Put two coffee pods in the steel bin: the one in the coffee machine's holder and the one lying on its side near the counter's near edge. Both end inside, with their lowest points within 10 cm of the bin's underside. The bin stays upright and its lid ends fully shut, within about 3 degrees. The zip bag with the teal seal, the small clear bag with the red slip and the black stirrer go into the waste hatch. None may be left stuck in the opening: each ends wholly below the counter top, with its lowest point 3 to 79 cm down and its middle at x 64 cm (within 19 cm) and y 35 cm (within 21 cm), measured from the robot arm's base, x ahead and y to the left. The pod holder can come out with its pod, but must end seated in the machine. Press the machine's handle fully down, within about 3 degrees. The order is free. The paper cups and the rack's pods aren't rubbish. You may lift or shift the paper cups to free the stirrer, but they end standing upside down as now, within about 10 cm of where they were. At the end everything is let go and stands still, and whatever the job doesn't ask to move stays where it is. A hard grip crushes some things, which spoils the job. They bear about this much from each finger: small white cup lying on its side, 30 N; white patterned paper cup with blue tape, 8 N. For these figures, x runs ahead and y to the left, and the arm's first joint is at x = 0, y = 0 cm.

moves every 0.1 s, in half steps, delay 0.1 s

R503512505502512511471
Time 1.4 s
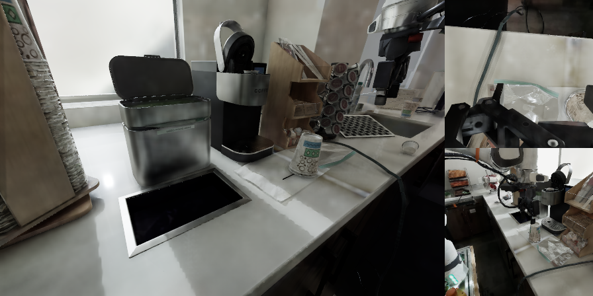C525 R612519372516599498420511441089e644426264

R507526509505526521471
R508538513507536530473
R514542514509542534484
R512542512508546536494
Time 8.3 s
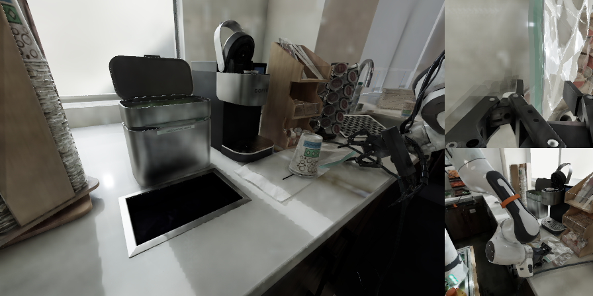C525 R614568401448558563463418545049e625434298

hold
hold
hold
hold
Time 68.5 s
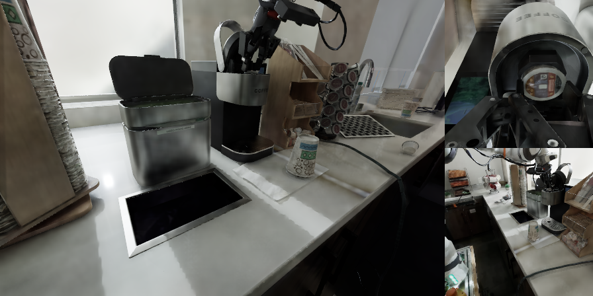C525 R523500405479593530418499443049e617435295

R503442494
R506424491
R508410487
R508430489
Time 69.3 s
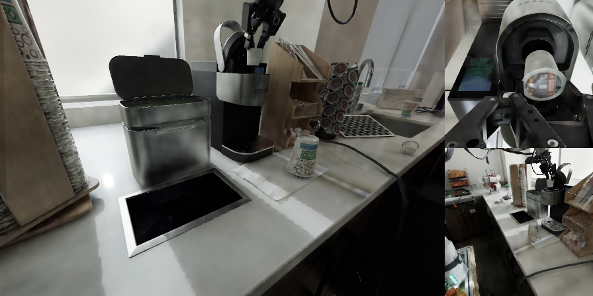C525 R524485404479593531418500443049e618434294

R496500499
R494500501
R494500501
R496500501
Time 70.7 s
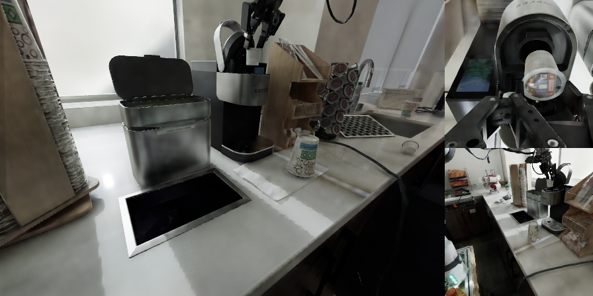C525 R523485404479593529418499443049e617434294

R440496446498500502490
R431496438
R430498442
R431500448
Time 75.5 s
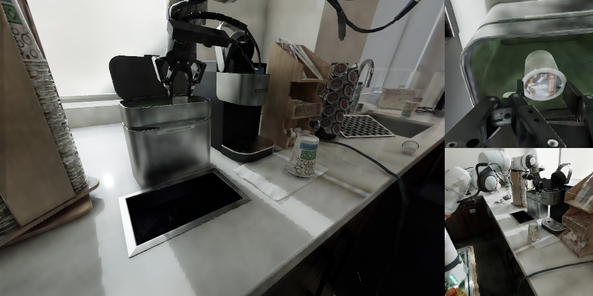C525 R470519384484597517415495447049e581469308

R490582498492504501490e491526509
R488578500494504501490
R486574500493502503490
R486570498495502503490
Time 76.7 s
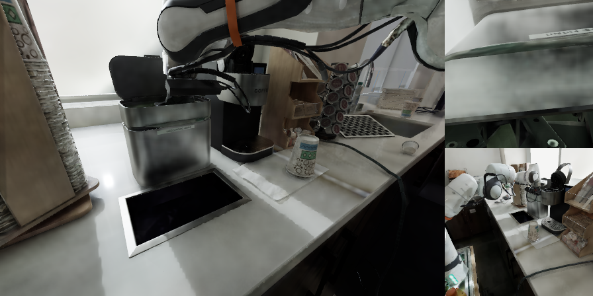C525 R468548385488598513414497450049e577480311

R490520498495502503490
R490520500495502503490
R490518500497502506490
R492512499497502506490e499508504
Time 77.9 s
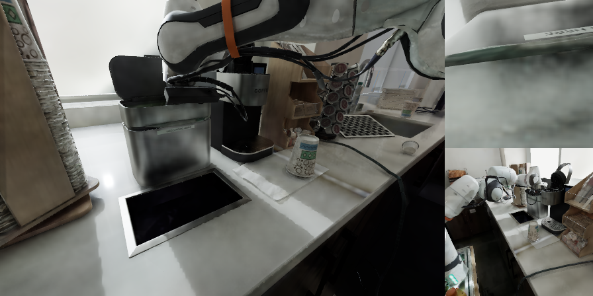C525 R466552386486598513413495451049e576483311

R505496497e500500500
R503494496
R503494496
R504496499
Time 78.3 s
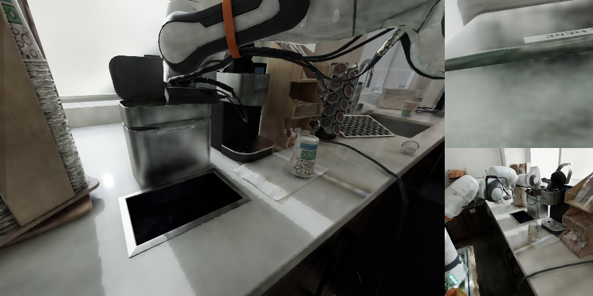C525 R466552386486598512413493452049e577483312

R504498501
hold
hold
hold
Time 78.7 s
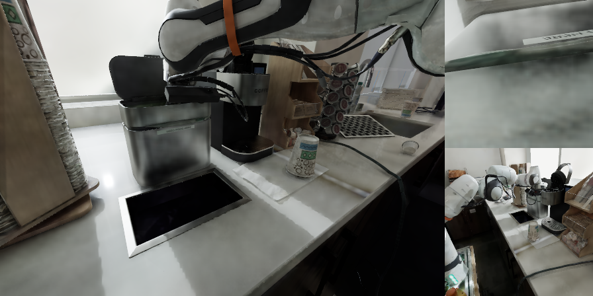C525 R467552385486598512413493451049e577482311

hold
hold
hold
hold
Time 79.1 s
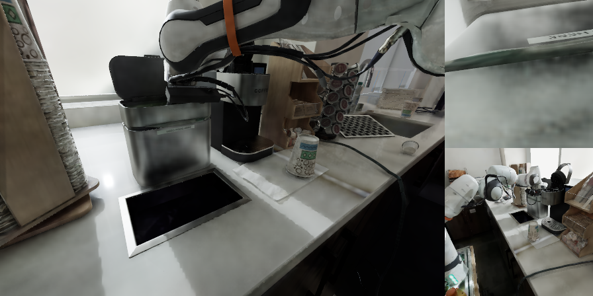C525 R467552386486598512413494451049e577482312

hold
hold
R498498498500500498514
R498498498500500498512
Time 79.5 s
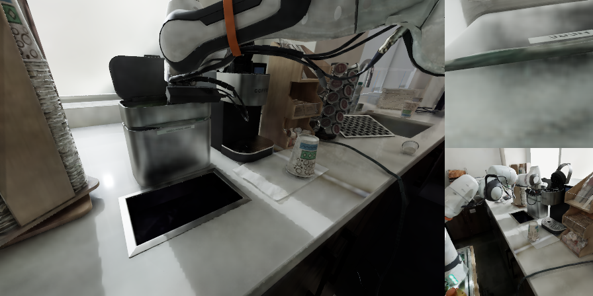C525 R467552386486598512413494451049e577482312

R498498498500500498512
R498496500500500500505
hold
hold
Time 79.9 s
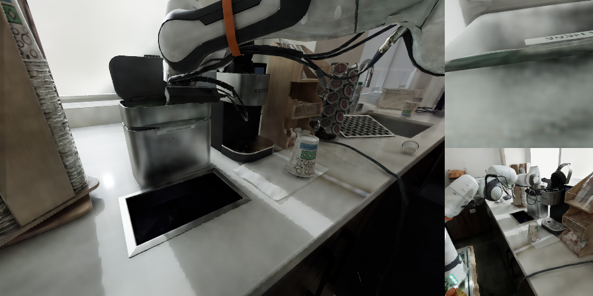C525 R467552385486598512413494451061e577482311

hold
hold
hold
hold
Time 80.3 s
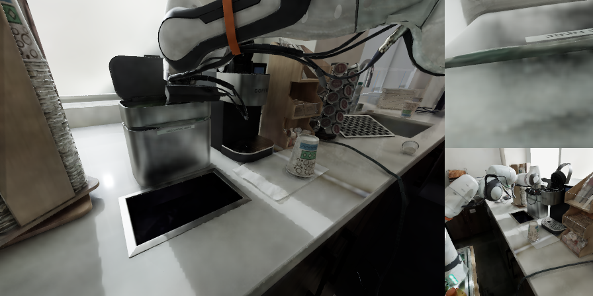C525 R467551385486598512413494451061e577482311

hold
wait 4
R502474498500498500460
R505446495500498500460
R508420491500496500460
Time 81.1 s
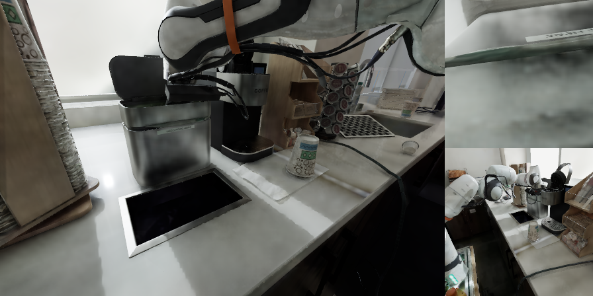C525 R467550386486598512413494451053e577481311

R510404485500496500460
R513394484502496500462
R515392482504496501472
R515378482506494503482
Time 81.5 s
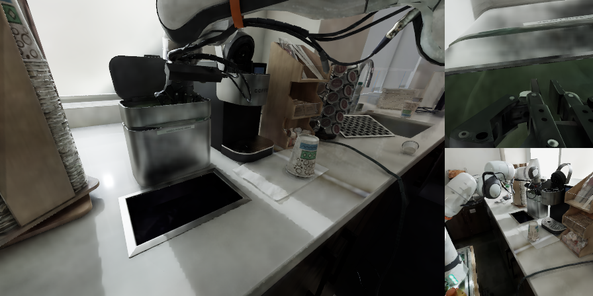C525 R468537385485598513414494450014e578478310

R517366482509494506492
R524354488511494506500
R532350489514494504500
R549354498515496505500
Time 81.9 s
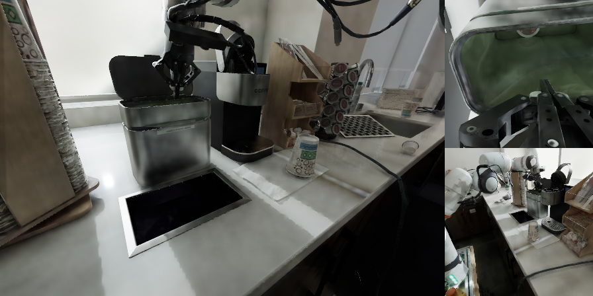C525 R468516385480596518415492447000e581469308

R560360508519496505500
R578368521524498504500
R586372532528498504500
R591376537529498507500
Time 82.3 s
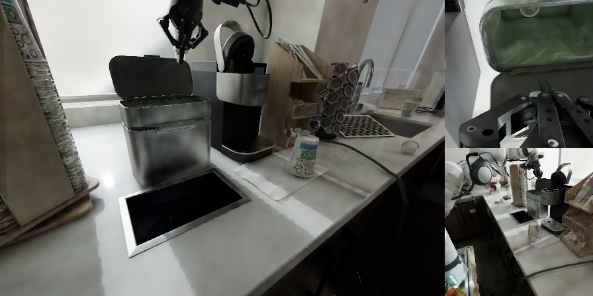C525 R473493387475593525417492445000e587458305

R592380535529498507500
R591384539529498507500
R591386541529498507500
R583398550529498507500
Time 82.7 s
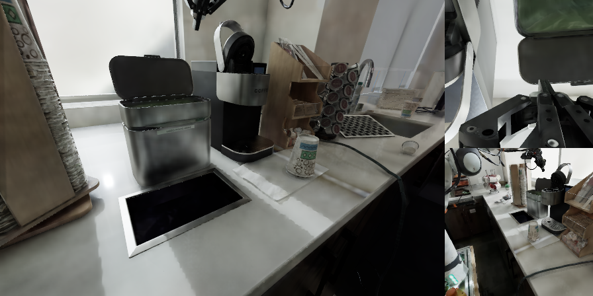C525 R484472394469588537417494444000e597447301

R576412559529498507500
R562436567528498504500
R551456571524498504500
R538476577520498503500
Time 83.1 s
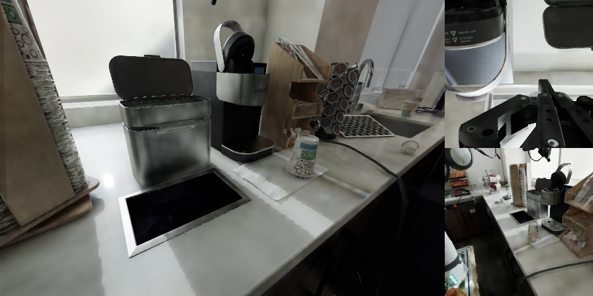C525 R494457404465581547417496444000e604442299

R529486582517498505500
R520496588515498505500
R509504593515496506500
R501506597513496506500
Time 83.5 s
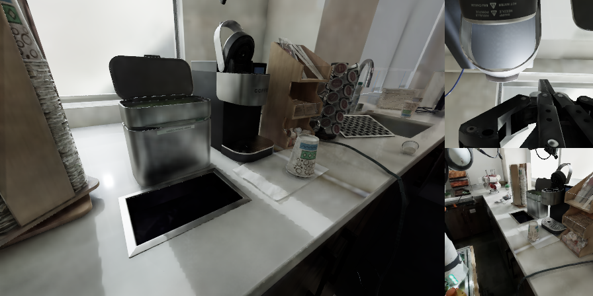C525 R500455416464577553417499444000e606443302

R496506599513496508500
R493510596513496508500
R488512587513496508500
R487508567511498508500
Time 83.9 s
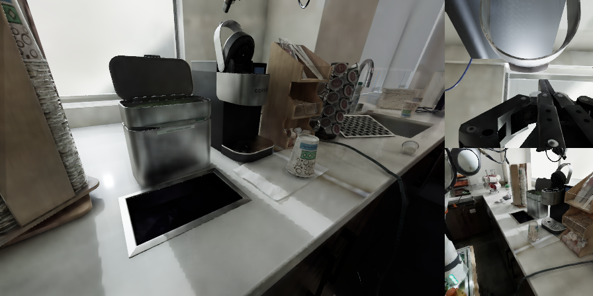C525 R502457429462574556417500444000e604448308

R484512550507498505500
R482514538505498505500
R483516532
R486510524
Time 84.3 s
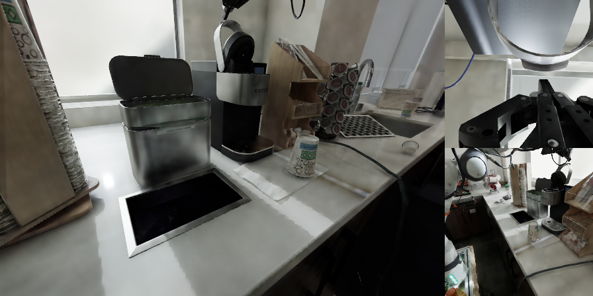C525 R501460436461572557417500444000e601453313

R489510520504496503500
R491508519
R491510517
R491512517
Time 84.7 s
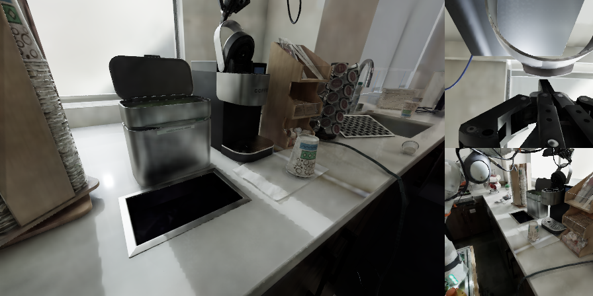C525 R500463438461572557417500444000e600456315

R491512517502498502500
R492510515
R492506513
R494502511
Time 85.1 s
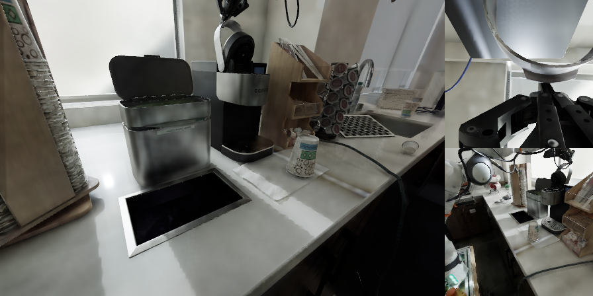C525 R499465439461573557417499444000e599457316

R495498507
R497498508
R497498506
R497498506
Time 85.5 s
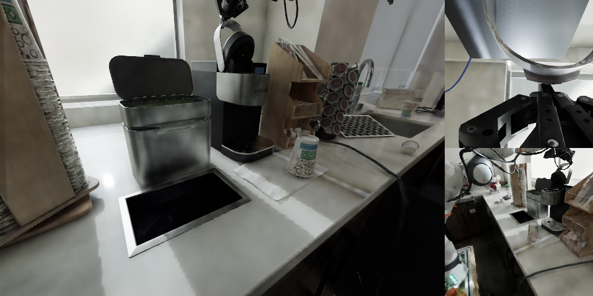C525 R499465439461572557417499444000e599458316

R497498506
R497498504
R495498503
R496500501
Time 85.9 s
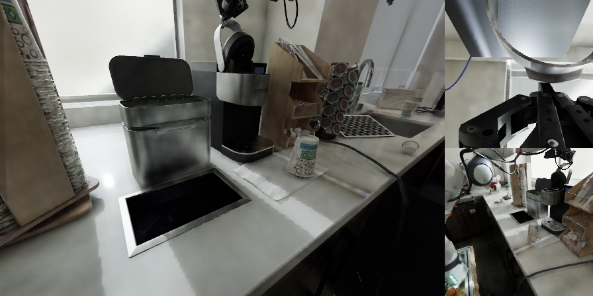C525 R499465440460572557418500443000e599459317

hold
hold
hold
hold
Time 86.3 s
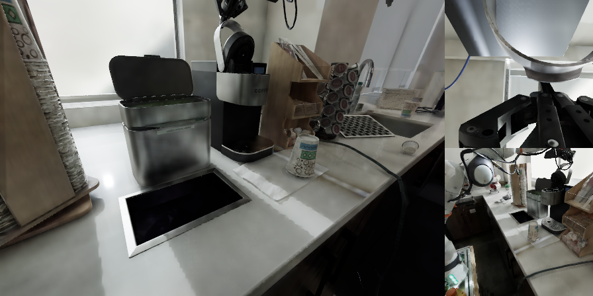C525 R498465440459571557418499443000e599458317

R508500487498500498500
R516502476497500495500
R526500464495500493500
R536500453491500492500
R543496444489500490500
R549494437487502490500
R559496420482502487500
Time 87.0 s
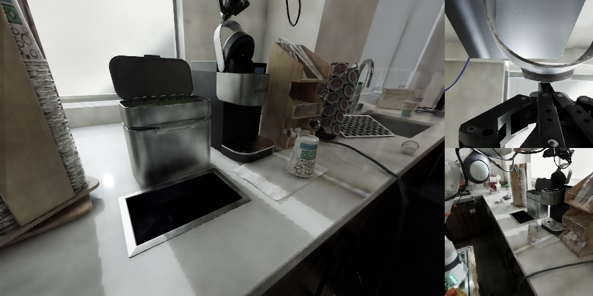C525 R500464437460573556418499442000e601454314

R568498408478502484500
R575506397480502485500
R581512389484502487500
R583526386487502490500
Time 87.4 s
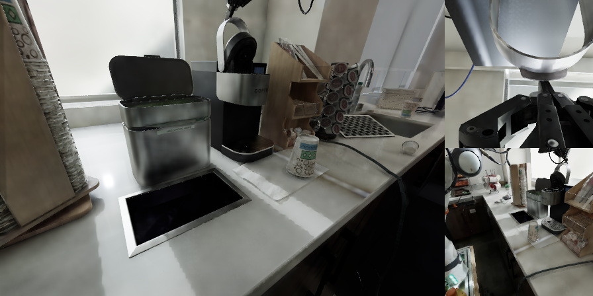C525 R505460429463577552418499442000e606447308

R585538384489502492500
R587552386493502495500
R589562389493504495500
R588574393495504495500
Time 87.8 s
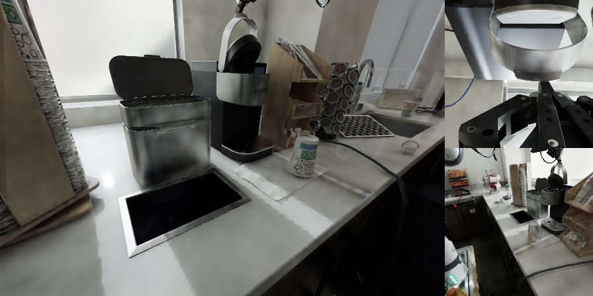C525 R512461417464579550419500441000e614437297

R586578396494504497500
R582586404496506497500
R579590411496506499500
R571594422496506499500
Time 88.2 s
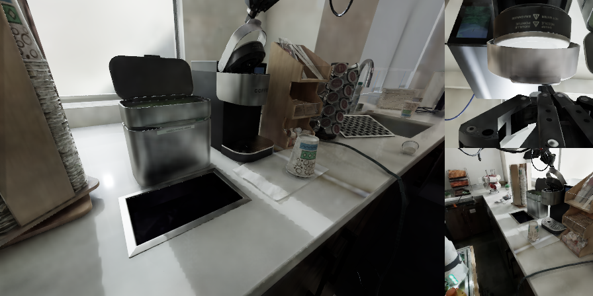C525 R519470406464580549420500441000e622430287

R563592433496506499500
R553570448496506499500
R545558459498508500500
R540548466498508502500
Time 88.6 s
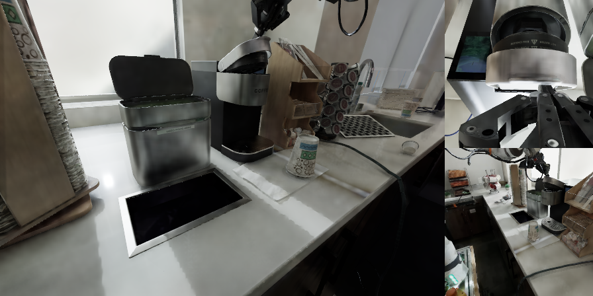C525 R524481400465580548420500440000e627428280

R537536473498506502500
R534534475498506500500
R532532479498506500500
R530532478498506500500
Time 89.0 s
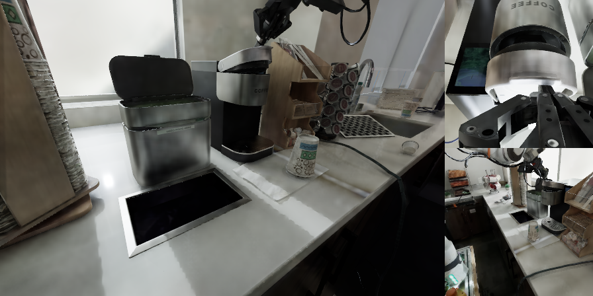C525 R525486398465580548420500441000e628427279

R529526480500506500500
R529524482500506500500
R529524482500506500500
R529524482498508500500
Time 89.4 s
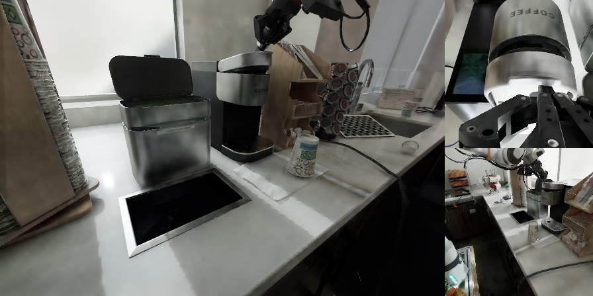C525 R525489397464580548420500440000e628427279

R529526482498508500500
R529524484500506500500
R529518484500506500500
R529514486500506500500
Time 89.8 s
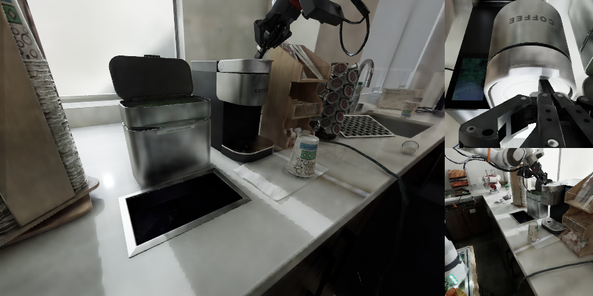C525 R526492396464580548419499441000e628427279

R529510486500506498500
R529512486498506498500
R529512486498506498500
R529512486498506498500
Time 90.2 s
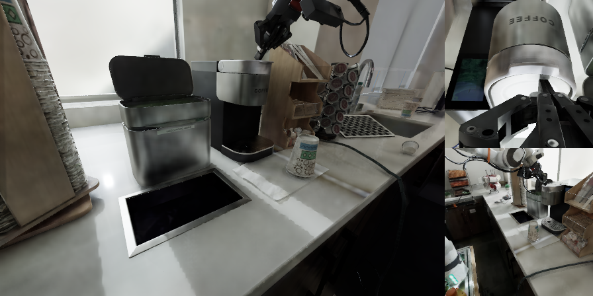C525 R526492396464580548419499441000e628427278

R527512486
R520512489
R513512494
R507510497
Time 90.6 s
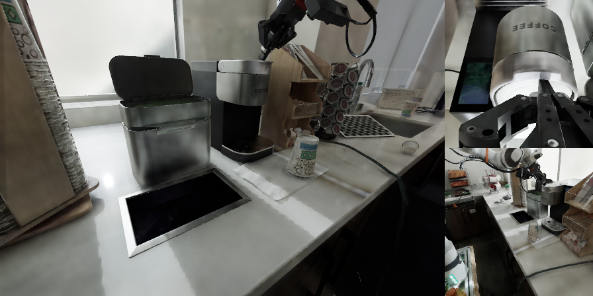C525 R529492395465580549418499443000e630427276

R504512499
R502512498
R502510498
R502510498
R502510498
R502510498
R502510498
R502510498
R502510498
R502510498
R523486481498500498540
R542460464498500498540
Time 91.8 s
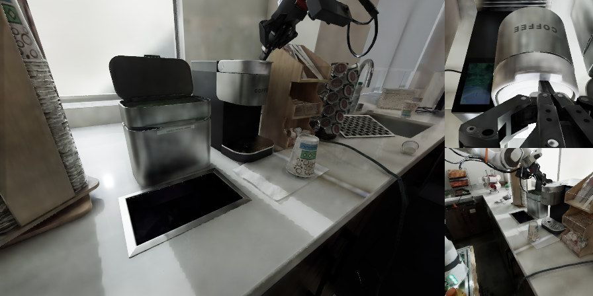C525 R529492395465580549418499443001e630427275

R568460456497500495540
R585464449495498495540
R589474462494496497540
R585486475496494497540
